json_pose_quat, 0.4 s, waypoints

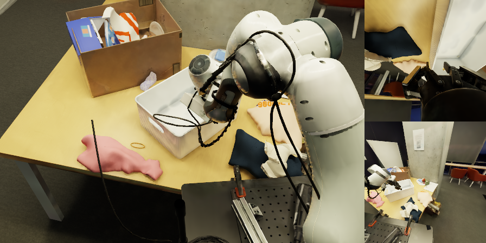R 650 171 208, 37 -27 -89, 72 69 9, 54. Camera -291 347 1153, 67 -3 -74, -4 -100 0
{"arm": {"position": [0.650, 0.171, 0.208], "rotation": [0.232, 0.393, 0.888, -0.052], "gripper": 0.054}}

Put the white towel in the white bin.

{"arm": {"position": [0.577, 0.108, 0.238], "rotation": [0.129, 0.320, 0.938, -0.035], "gripper": 0.070}}
